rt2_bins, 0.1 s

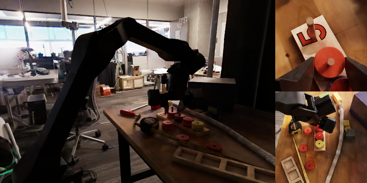R 474 123 39, 27 43 -86, 84 -54 -1, 34. Camera 26 -325 249, 54 82 -21, 83 -55 -2

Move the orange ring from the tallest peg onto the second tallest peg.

0 128 128 128 128 128 128 113
